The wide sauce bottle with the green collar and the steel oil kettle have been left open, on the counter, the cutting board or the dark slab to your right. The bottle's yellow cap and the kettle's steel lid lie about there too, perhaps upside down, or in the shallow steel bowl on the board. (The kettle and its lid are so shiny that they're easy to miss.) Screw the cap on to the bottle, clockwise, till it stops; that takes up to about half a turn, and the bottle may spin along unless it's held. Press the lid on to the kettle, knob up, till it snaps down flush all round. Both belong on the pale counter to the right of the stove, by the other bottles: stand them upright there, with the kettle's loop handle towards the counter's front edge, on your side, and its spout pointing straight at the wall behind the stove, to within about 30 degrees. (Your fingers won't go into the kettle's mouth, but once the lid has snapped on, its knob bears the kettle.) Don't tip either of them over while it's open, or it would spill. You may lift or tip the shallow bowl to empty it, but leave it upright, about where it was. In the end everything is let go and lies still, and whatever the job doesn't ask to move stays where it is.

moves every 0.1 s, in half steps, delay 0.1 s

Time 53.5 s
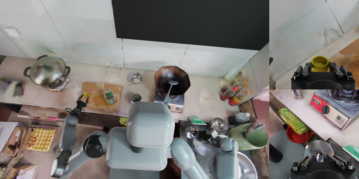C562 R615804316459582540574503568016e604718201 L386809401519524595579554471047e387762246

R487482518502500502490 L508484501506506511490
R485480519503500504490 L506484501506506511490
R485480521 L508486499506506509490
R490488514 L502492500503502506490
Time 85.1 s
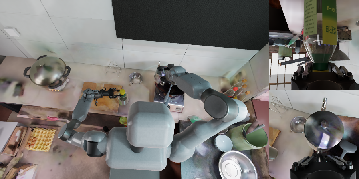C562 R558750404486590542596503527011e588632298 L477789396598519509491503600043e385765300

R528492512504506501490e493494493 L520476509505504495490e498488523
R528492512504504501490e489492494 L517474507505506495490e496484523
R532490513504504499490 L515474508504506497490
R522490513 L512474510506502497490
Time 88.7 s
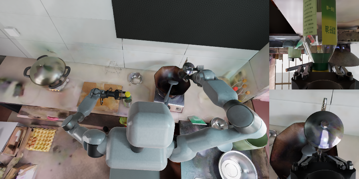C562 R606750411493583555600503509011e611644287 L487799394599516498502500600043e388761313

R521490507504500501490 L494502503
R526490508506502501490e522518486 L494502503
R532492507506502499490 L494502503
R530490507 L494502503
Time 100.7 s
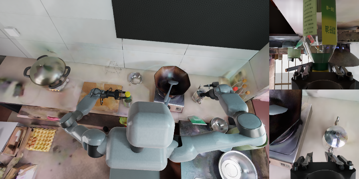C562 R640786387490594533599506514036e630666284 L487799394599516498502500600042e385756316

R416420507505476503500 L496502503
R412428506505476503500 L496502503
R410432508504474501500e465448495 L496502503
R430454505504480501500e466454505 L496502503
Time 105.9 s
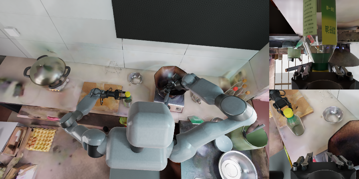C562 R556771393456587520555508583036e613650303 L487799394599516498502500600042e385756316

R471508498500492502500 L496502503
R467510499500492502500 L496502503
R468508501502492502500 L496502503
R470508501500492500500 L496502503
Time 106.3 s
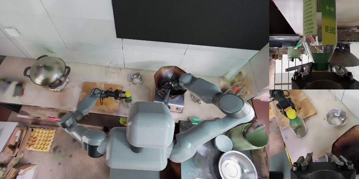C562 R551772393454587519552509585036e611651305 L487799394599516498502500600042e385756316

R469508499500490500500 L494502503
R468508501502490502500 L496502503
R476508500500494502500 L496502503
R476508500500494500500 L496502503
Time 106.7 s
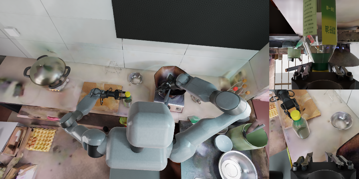C562 R545774393452586517546508588036e610651309 L487799394599516498502500600042e385756316

R472506502502492502500 L496502503
R468506503502492502500e497510519 L494502503
R470508501500492500500 L496502503
R468508501500492502500 L496502503
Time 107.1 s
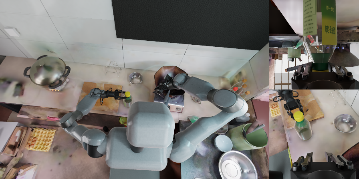C562 R539775393451586515541508591036e608653313 L487799394599516498502500600042e385756316

R470508501502492502500 L496502503
R470508501502492502500 L496502503
R476506500500494500500 L494502503
R476506500500494500500 L494502503
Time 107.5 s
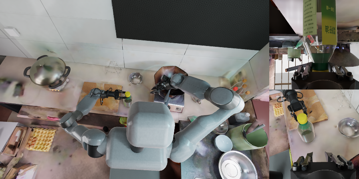C562 R534777394450585513537508593036e606654317 L487799394599516498502500600042e385756316

R472506500500492502500 L496502503
R468506501500490502500 L496502503
R470506501502492502500 L496502503
R468506501502492502500e497512519 L496502503
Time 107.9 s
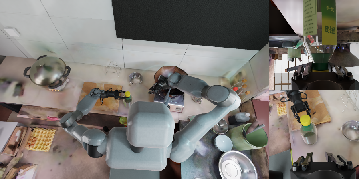C562 R528778394448585511532507595036e604655320 L487799394599516498502500600042e385756316

R467508499500492500500e495514519 L496502503
R468506501500492502500 L496502503
R476504500500492502500 L494502503
R476504500500492502500 L496502503
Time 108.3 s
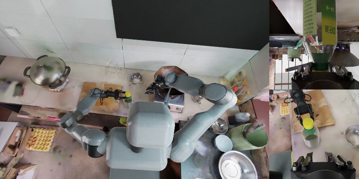C562 R523780394447585509527507596036e603657324 L487799394599516498502500600042e385756316

R470504503502492502500 L496502503
R468504501502492500500 L496502503
R468506501502492500500 L496502503
R468504501502492502500 L494502503
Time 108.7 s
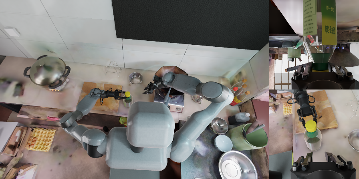C562 R518781394447584507522506597036e600657327 L487799394599516498502500600042e385756316

R468506501500492502500 L496502503
R468504501500492502500 L496502503
R474502500500492500500 L494502503
R476502500502492500500 L496502503
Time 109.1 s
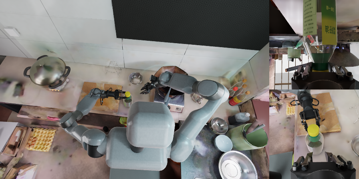C562 R512782395445584504517506598036e597659330 L487799394599516498502500600042e385756316

R472502502502492502500e494514515 L496502503
R468502501500492502500e495516517 L496502503
R468502501500492502500 L494502503
R468502501502492502500 L496502503
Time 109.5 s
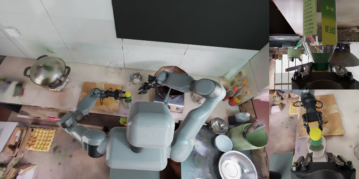C562 R506782395445583502511505599036e595661334 L487799394599516498502500600042e385756316

R465502499502492502500 L496502503
R467502499500492502500 L496502503
R474502500500492502500 L496502503
R478500501500494500500 L496502503
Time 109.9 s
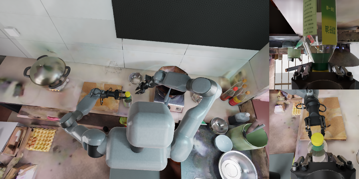C562 R501783395444583499506505600036e592662336 L487799394599516498502500600042e385756316

R478498501502494500500 L496502503
R476498500502494502500 L496502503
R478500500500494502500 L496502503
R482500501 L494502503
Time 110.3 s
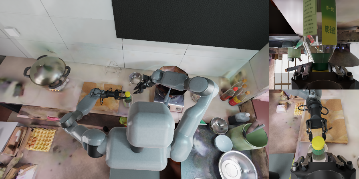C562 R497783395444583497501504600036e589662338 L487799394599516498502500600042e385756316

R482498501500496500500 L496502503
R484498499500496502500 L496502503
R486498500502496502500e501508506 L494502503
R488498500 L496502503
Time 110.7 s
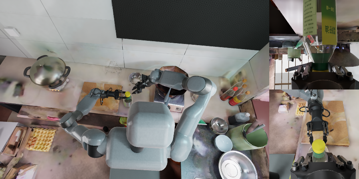C562 R494783395444583496499503600036e587663340 L487799394599516498502500600042e385756316

R488496502500498502500 L496502503
R488498502 L494502503
R488498500500496500500 L496502503
R486498498 L496502503
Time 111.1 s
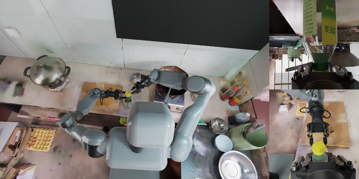C562 R492783395443582496498503600036e587664341 L487799394599516498502500600042e385756316

R486498502500496502500 L494502503
R486498500 L494502503
R488500500500496500500 L496502503
R488498500 L496502503
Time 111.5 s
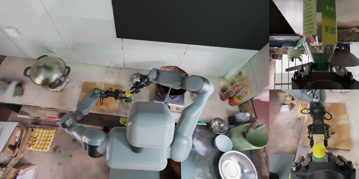C562 R490783395443582494495504600036e586665342 L487799394599516498502500600042e385756316

R488498500e505512505 L494502503
R492498499e511512502 L496502503
R496496501 L496502503
R500498502 L496502503
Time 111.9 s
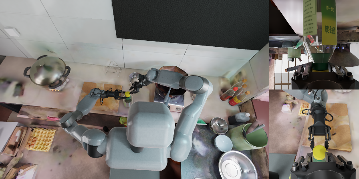C562 R488783395444582494494504600036e585666342 L487799394599516498502500600042e385756316

L496502503
L494502503
L496502503
L496502503
L496502503
R494510501502500500527 L496502503
R490520502502500500527 L496502503
R491518495500498500519 L494502503
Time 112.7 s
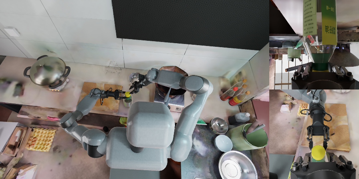C562 R488784396443582495495502600051e586667343 L487799394599516498502500600042e385756316

R491516495498498500505 L496502503
R492516499 L496502503
R490520500e502522512 L494502503
R490518500e506522509 L494502503
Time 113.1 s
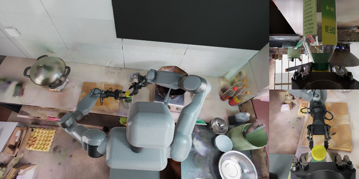C562 R487788396444582494494503600063e584669345 L487799394599516498502500600042e385756316

R492514499 L496502503
R494514501 L496502503
R494510501 L496502503
R494510499 L496502503
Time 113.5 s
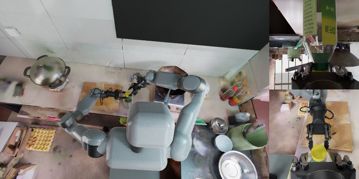C562 R486790396443582494494503600063e585672346 L487799394599516498502500600042e385756316

R494510499 L494502503
R494510499 L496502503
R494510499e507516505 L496502503
R494510499e507518505 L496502503
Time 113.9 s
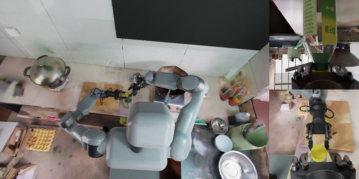C562 R485792396444583494494503600063e584674347 L487799394599516498502500600042e385756316

R494508499 L496502503
R496508501 L496502503
R496508501 L494502503
R494510499 L494502503
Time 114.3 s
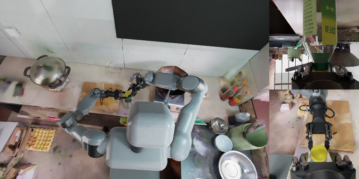C562 R484794396443582494494503600063e585676348 L487799394599516498502500600042e385756316

R492510499 L496502503
R492510499 L496502503
R494508499e507516503 L496502503
R496504499e509512503 L494502503
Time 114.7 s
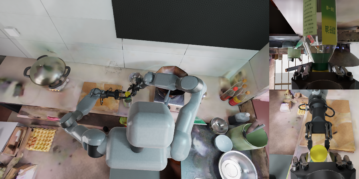C562 R483796396444582494494503600063e584677349 L487799394599516498502500600042e385756316

L494502503
L496502503
L496502503
L496502503
L496502503
L496502503
L494502503
R500500500500500500460 L496502503
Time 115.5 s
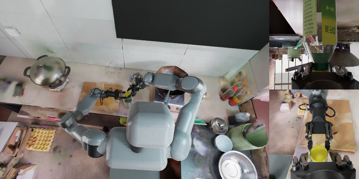C562 R483796396443582494494503600063e585679349 L487799394599516498502500600042e385756316

R500500500500500500460 L496502503
R500500500500500500460 L496502503
R500500500500500500460 L496502503
R500500500500500500460 L496502503
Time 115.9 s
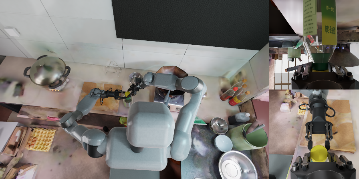C562 R483796396443582494494503600047e585679349 L487799394599516498502500600042e385756315

R500500500500500500460 L494502503
R502502500500512500490 L497500505500486500490
R504506497500526500490 L499500506500474500490
R503508493500522498490 L500500500498476500490
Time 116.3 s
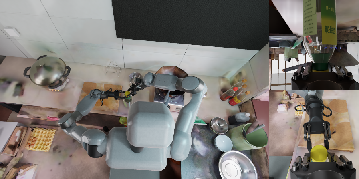C562 R483796397443582500504503600047e586678348 L487799396598516508492500600042e383755312

R504508489498524498490 L500500498498474500490
R504508489498532498490 L500500500498466500490
R504508487498536498490 L499500496500464500490
R503508483498536498490 L499500494498464500490
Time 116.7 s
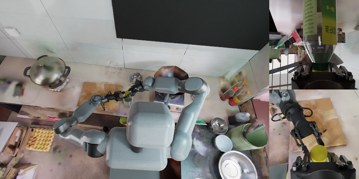C562 R483796398444582514527502596047e589679347 L486799397594516531469500595042e377752303

R504508485498534498490 L499500496498464500490
R504508487498534498490 L498498498498464500490
R504508487498536498490 L496498499498464500490
R504508489498536498490 L496500501500464500490
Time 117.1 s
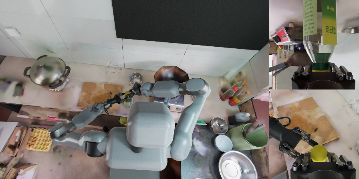C562 R484796398449582526549503587047e591680347 L486799397584516552447500585043e374750295

R503508491498534498490 L494500503500462500490
R503506491498534498490 L493500505498460500490
R502506489498520498490 L494498503498476500490
R498508486e499512504 L496500503498494498490e504510489
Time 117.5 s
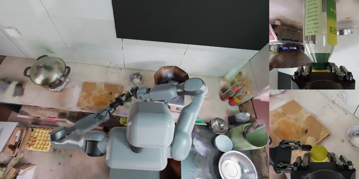C562 R485796397458582538570503571047e589682349 L485799397567517572427500568043e374752291

R498508488e502510502 L497500505e503506491
R498508490 L497500505
R500508488 L497500505
R500506488 L497500505
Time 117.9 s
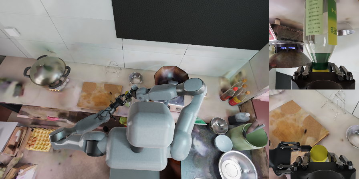C562 R485796398458582539570503571047e588683349 L485799397568517572427501569042e374753290

R500506490 L497500505
R500506490 L496500503
R501506494498516498490 L496500503
R504506497500532500490 L497500505
R500500500500500500490 L497500505
R500500500500500500490 L497500505
R504500501500510502490 L496500503
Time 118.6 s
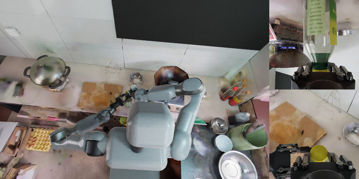C562 R485796398461582542576503564047e587684350 L485799397568517572427501568042e374753290

L496500503
L496500503
L496500503
L496500503500498502520
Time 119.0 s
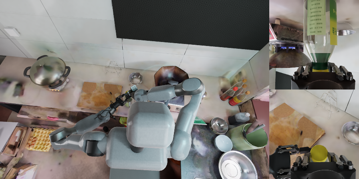C562 R486796398462582544578503562047e587684350 L485799397568517572427501568042e374753290

L496500503500498502520
L496500503500500500518
L504498497502502500506
L504494497
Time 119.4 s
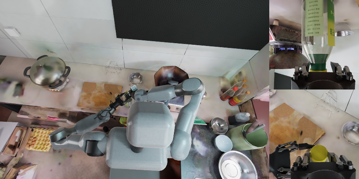C562 R486796398462582544578503562047e587684350 L484800398567517572426500568061e374753290

L504496497
L506496497
L504496499
L496496490
L487494482
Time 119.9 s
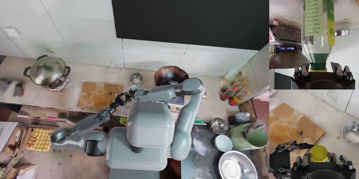C562 R486796398462582544578503562047e587684350 L484799397567516572427500568062e373752289

L478496477
L478494479
L480494479
L481494481
